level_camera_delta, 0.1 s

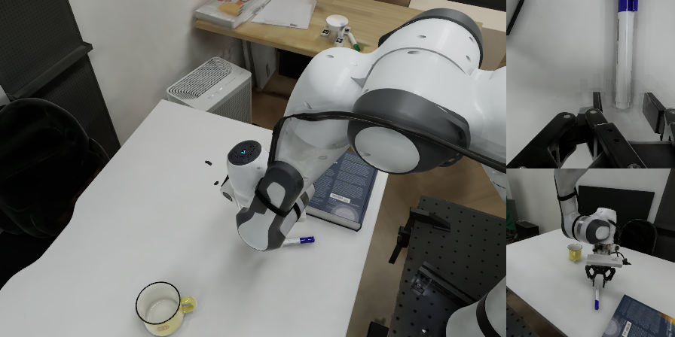R 36 934 558, 16 99 2, 10 0 -99, 46. Camera 962, 0 76 65, 100 0 0

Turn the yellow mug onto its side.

R502437493500499501499
